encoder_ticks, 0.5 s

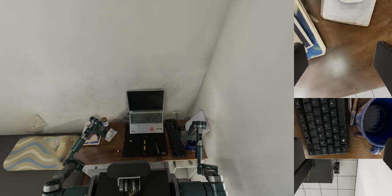R joints -71 73 101 -113 18 134 -3, 425 -417 155, 1 1 -100, 0 -100 -1, 80. L joints -122 -75 123 -91 -30 110 -14, 529 376 115, 0 0 -100, -34 -94 0, 62. Camera -105 -67 1266, 70 -1 -71, -3 -100 -2
1243,2880,3194,766,2251,3570,2009,80,655,1194,3445,1011,1703,3305,1888,62

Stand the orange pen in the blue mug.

1243,2880,3194,766,2251,3570,2009,80,698,1238,3406,895,1678,3367,1870,62
